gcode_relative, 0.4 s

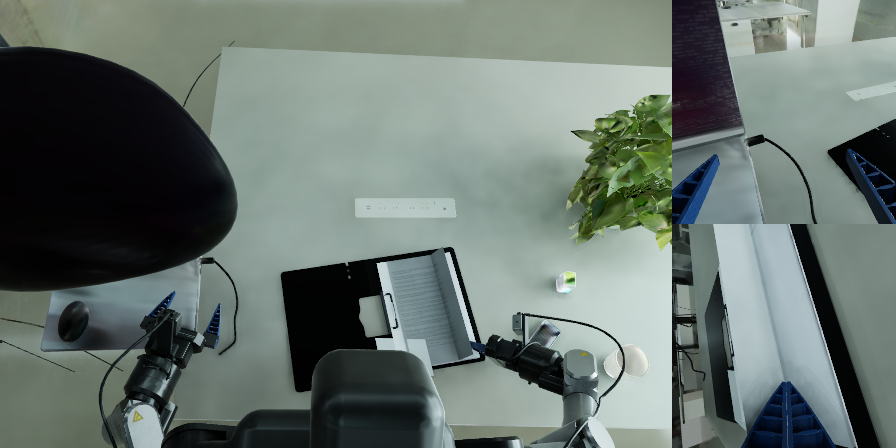R 322 -328 28, 41 73 -54, -11 -55 -83, 0. L 342 320 255, 94 -23 -25, -24 -97 -2, 101. Camera -1 25 1364, 44 -1 -90, 2 -100 2

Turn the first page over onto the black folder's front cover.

T1 G91 G1 X-2.2 Y17.4 Z-7.4 A-0.5 B-2.7 C2.2 S0.0
